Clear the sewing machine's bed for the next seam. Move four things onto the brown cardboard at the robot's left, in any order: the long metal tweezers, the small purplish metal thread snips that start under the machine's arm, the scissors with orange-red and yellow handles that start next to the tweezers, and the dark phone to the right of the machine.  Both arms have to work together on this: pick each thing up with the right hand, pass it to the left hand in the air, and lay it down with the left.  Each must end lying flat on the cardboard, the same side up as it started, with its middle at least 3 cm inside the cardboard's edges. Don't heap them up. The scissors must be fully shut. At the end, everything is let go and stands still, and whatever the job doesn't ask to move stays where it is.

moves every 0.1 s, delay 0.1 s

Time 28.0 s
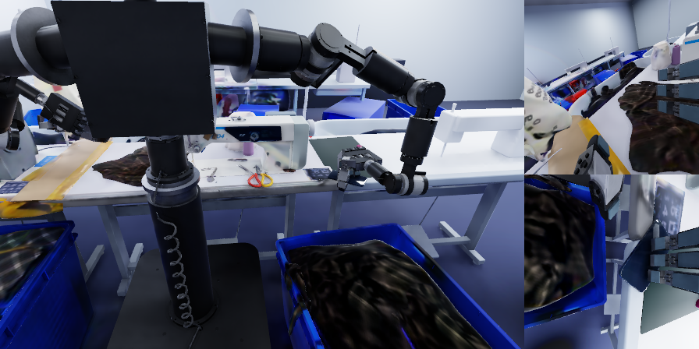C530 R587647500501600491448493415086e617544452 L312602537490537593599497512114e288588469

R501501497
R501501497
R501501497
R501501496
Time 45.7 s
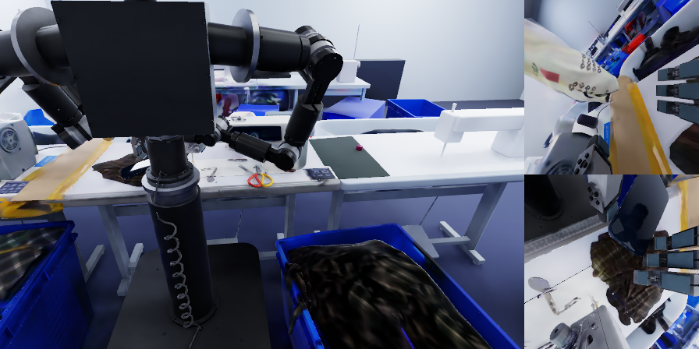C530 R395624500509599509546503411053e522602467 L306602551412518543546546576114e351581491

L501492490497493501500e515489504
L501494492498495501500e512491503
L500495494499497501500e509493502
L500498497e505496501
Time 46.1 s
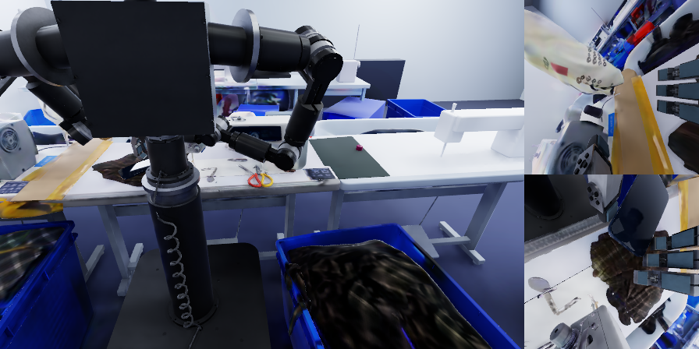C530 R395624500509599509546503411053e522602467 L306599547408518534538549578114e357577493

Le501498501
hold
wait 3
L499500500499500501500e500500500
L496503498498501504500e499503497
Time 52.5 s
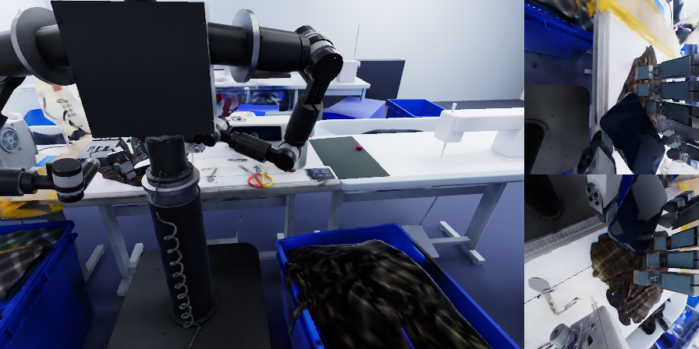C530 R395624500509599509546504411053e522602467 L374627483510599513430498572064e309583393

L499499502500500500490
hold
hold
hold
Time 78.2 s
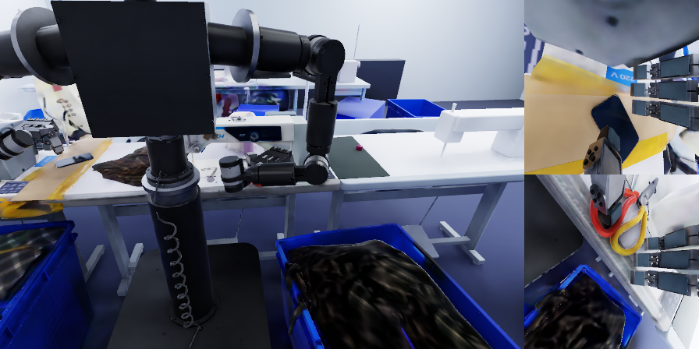C530 R507649511495600507405498469044e543600441 L265633544500600503423498563048e252540461

hold
R501501499499500499492
R501501500499500500492
hold
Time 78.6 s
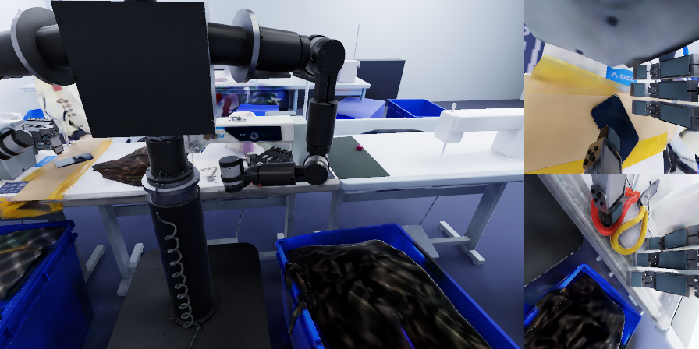C530 R507649511496600506405498469036e543600441 L265633544500600503423498563048e252540461

hold
hold
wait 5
R501498498
R502497497
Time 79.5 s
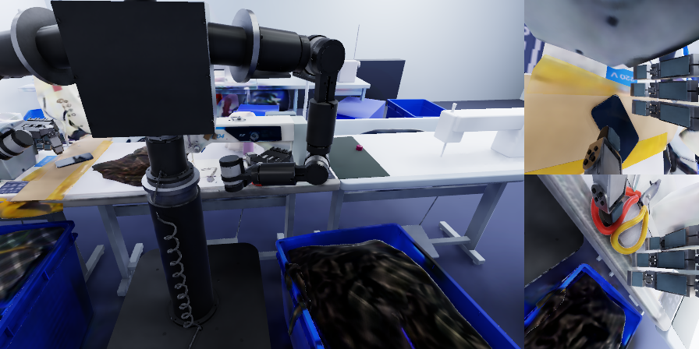C530 R507649510496600505405498469035e543600441 L265633544500600503423498563048e252540461

R504496494
R506494490
R506492488500499500500
R506490487500498500500
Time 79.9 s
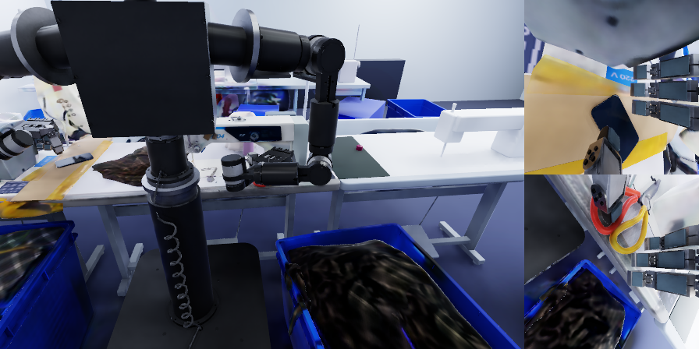C530 R509647507497600504405498469035e546599439 L265633544500600503423498563048e252540461

R507486489500494500500
R508482491501490500500
R509478493501487499500
R509475494500486499500e541484488
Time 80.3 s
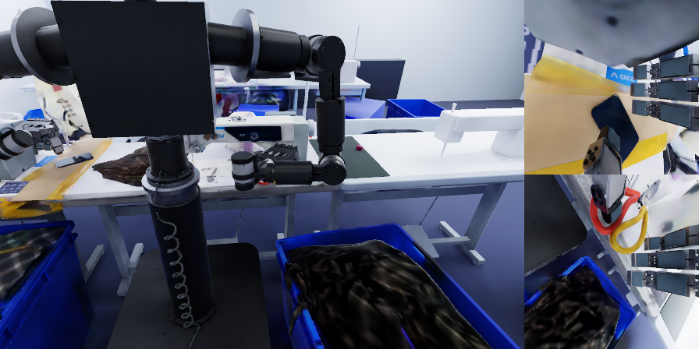C530 R512640503497600504409499459035e555596436 L265633544500600503423498563048e252540461

R505485497500492500500e524488490
R502496499
hold
hold
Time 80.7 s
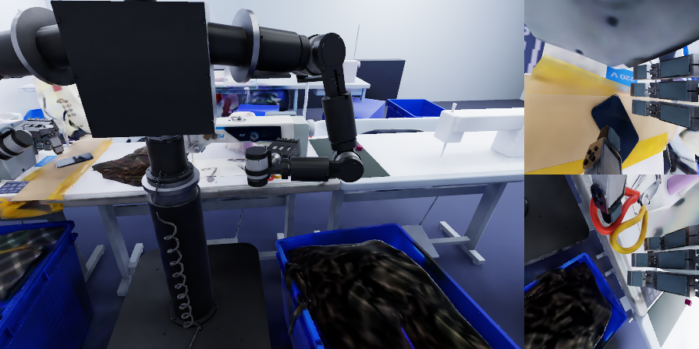C530 R514635501497600503414499450035e565593433 L265633544500600503423498563048e252540461

hold
R498501500e500500499
R493501499498497500500e499499497
R485501497496495501500e499497494
R478502496494493502500e496497490
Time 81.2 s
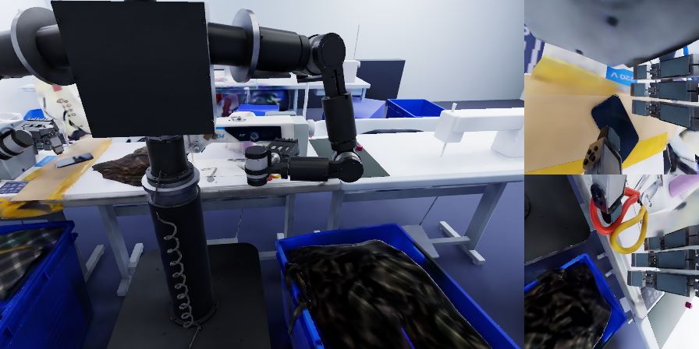C530 R512635501497600502415498447035e564592432 L265633544500600503423498563048e252540461

R471502495493491502500e495496488
R466500494493489502500e493495485
R462498493493487503500e493493483
R459495493493486504500e492492482
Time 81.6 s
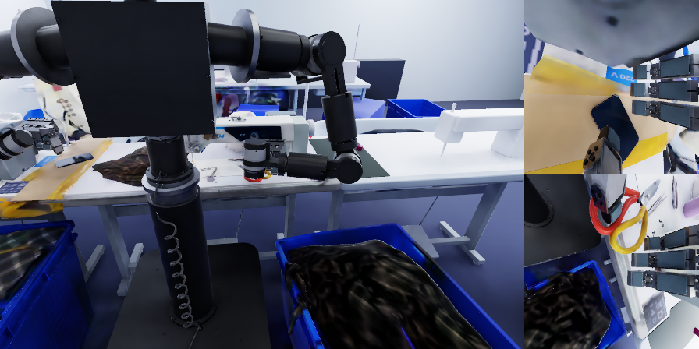C530 R499636499495599491424490436035e562590427 L265633544500600503423498563048e252540461

R458491493493486504500e491491482
R457487493495485504500e490490480
R457483494497485505500e490489480
R459479495498485506500e490488480
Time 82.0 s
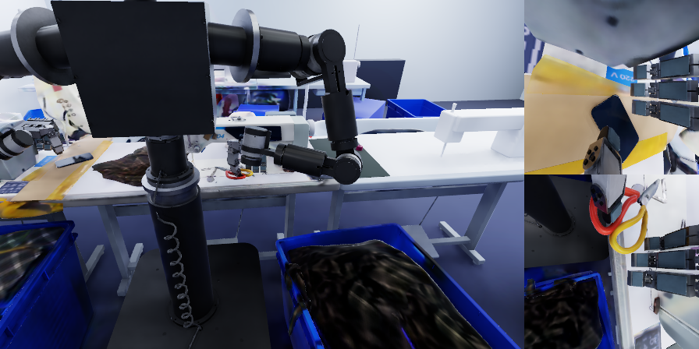C530 R481632497493598481440481422035e558586419 L265633544500600503423498563048e252540461

R463476497499486506500e491487481
R467473498501487505500e491487482
R470471499503487506500e492487484
R475471501504488505500e493487485
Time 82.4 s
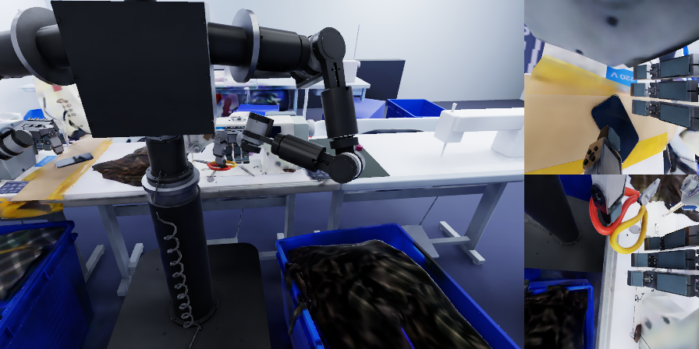C530 R466621496489597480460477411035e554581411 L265633544500600503423498563048e252540461

R480472502505490504500e492488486
R482473502505492505500e492489488
R487477502504494504500e493491490
R491481502504495502500e495492492
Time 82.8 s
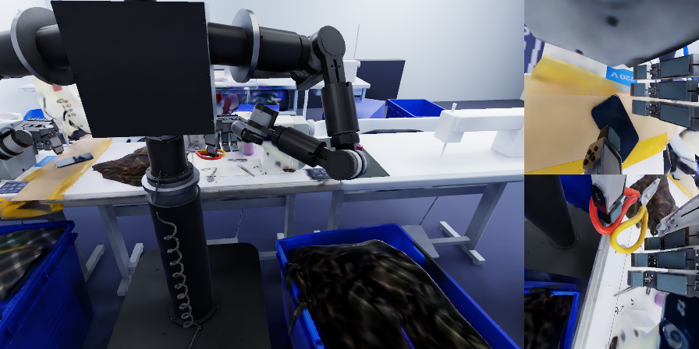C530 R457609496486598485474481405035e552576406 L265633544500600503423498563048e252540461

R493485501503496502500e496494494
R496491501502498501500e498497497
R498497500e499499499
hold
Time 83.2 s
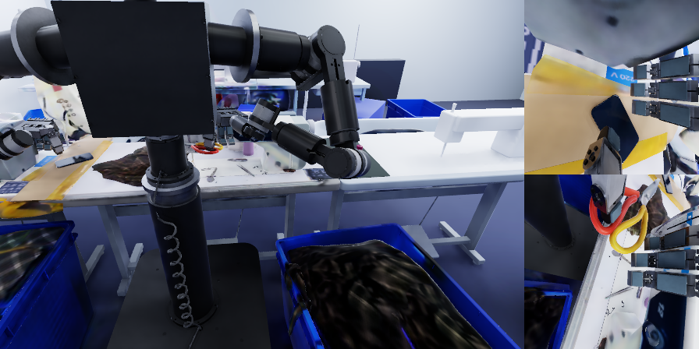C530 R455604497485598488479485403035e550574404 L265633544500600503423498563048e252540461

hold
hold
hold
R497501499499499501500e500500501
R490506495498497502500e498503502
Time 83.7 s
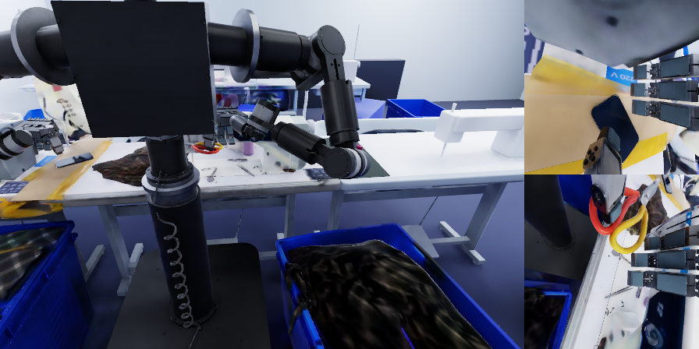C530 R455604497484598488479484403035e550574404 L265633544500600503423498563048e252540461

R478512489497494504500e496507505
R468518485496492505500e493510508
R461521481495490506500e490513511
R455524476493488507500e488515514
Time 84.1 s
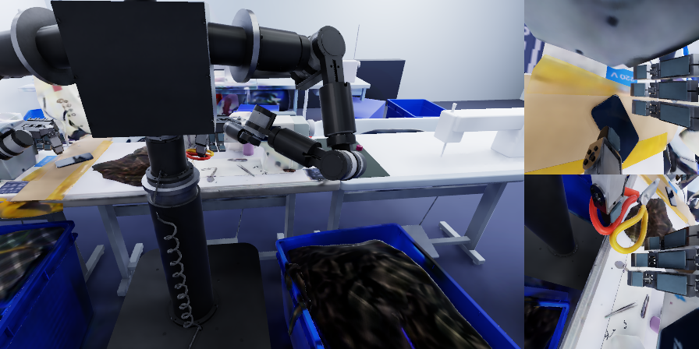C530 R445610492480596481489478403035e547577406 L265633544500600503423498563048e252540461

R449525472492486509500e486517517
R447524469491486511500e484518519
R448524468489486511500e482518521
R450523468488486512500e481518524
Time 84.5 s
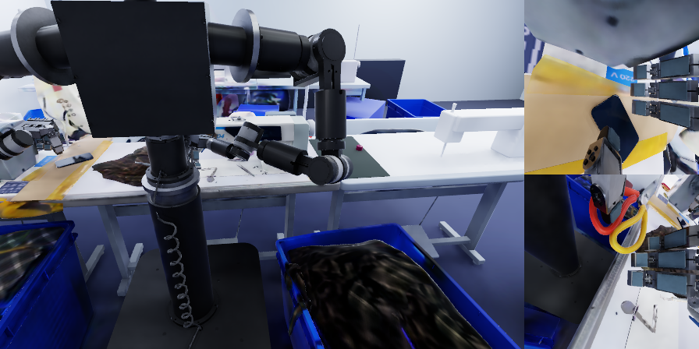C530 R423622479473589464513466407035e541585414 L265633544500600503423498563048e252540461

R451517469486487514500e480518526
R456516476488487513500e478518529
R460511480486489514500e477515530
R463502487484491515500e477514532
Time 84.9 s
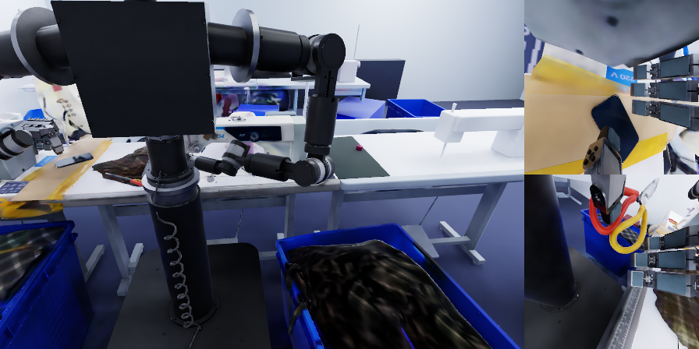C530 R403630466466573441538453420035e532592425 L265633544500600503423498563048e252540461

R468501493485493514500e477512533
R472497502486494515500e476510534
R477492511485497515500e477507533
R481490519486498514500e477505533
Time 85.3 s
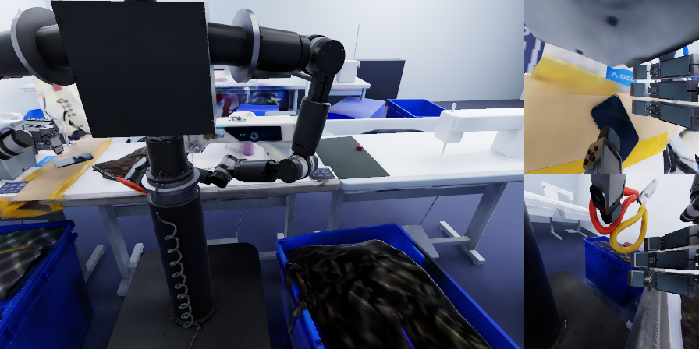C530 R390630464459549423556447437035e523597439 L265633544500600503423498563048e252540461

R485490525487500513500e479503532
R488488531489502512500e480501531
R492487536489503512500e481499529
R495487536491504511500e483498527
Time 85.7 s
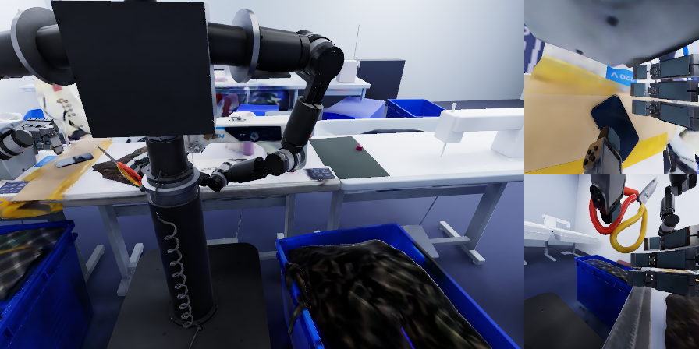C530 R384626475451525416566447446035e514598452 L265633544500600503423498563048e252540461

R497488536492505509500e485497524
R499489535493505508500e487497522
R501492530495504507500e488496519
R502492526496504506500e490496515
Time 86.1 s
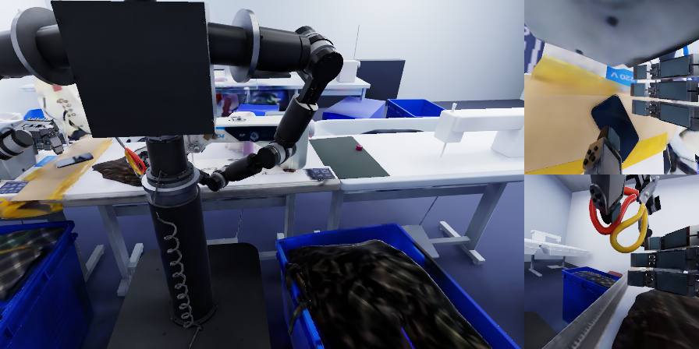C530 R383622490444508418569450448035e508597461 L265633544500600503423498563048e252540461

R501495518498503504500e494497510
R500497510e496498506
R500499504e500500501
hold
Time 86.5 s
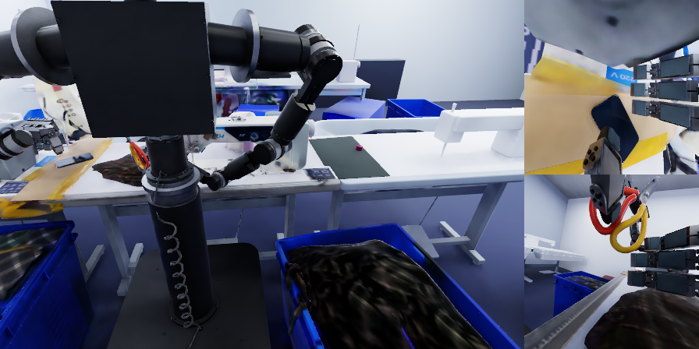C530 R384620497441503420570452447035e505596466 L265633544500600503423498563048e252540461

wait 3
L500500501e500499500
L502499504498498501500e500497502
L507498506495497502500e500494503
L512496507492497501500e499490503
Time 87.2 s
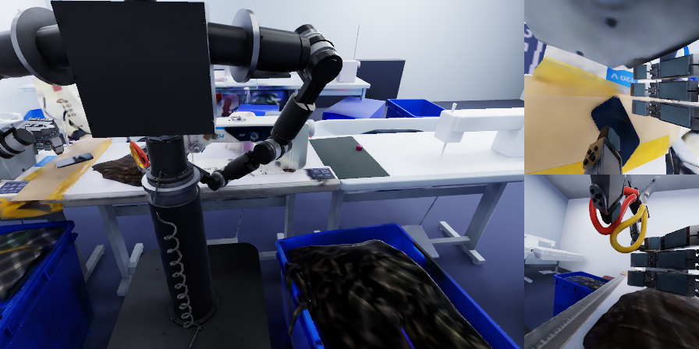C530 R384620497441503420570452447035e505596466 L266633545498600500422498562048e252539462

L518494506491498500500e499488503
L525491505490500500500e499487502
L531489503489503500500e498487500
L537485500490505499500e498487498
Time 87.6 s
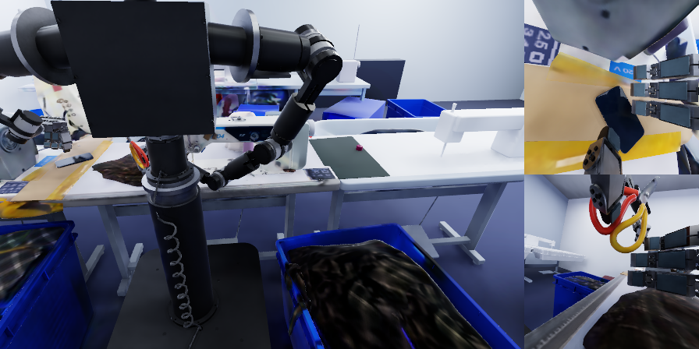C530 R384620497441503420570452447035e505596466 L275631546496599485421506561048e252535463

L540482497491507499500e498488496
L540481495492509499500e498490495
L535482495494509499500e498492494
L527484497497507499500e499495495
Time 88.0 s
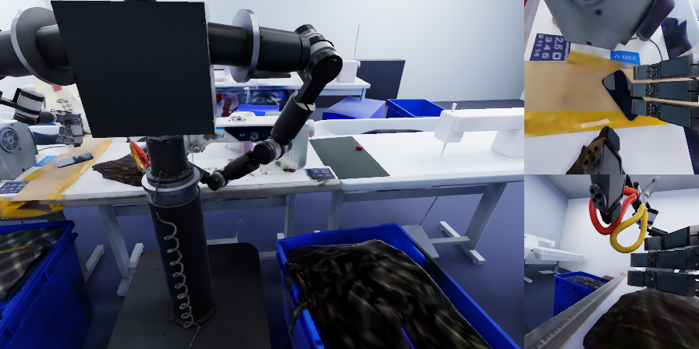C530 R384620497441503420570452447035e505596466 L291624545493596472428515568048e251530462

L517490498499504499500e499498497
L507495500e500499498
L501498501
hold
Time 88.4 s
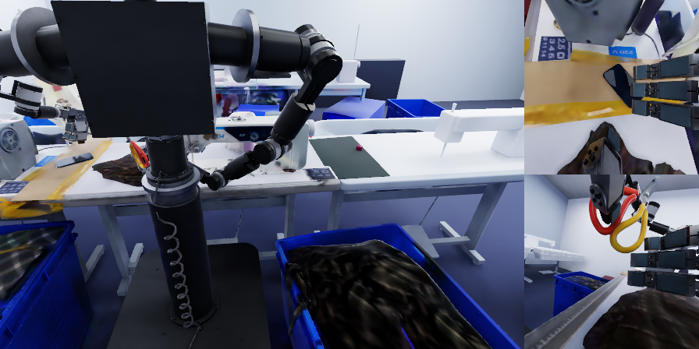C530 R384620497441503420570452447035e505596466 L296620543493595471432517572048e250528461

hold
hold
L502501501e501502501
L506502505500498499500e502508505
L512503510500496499500e506517511
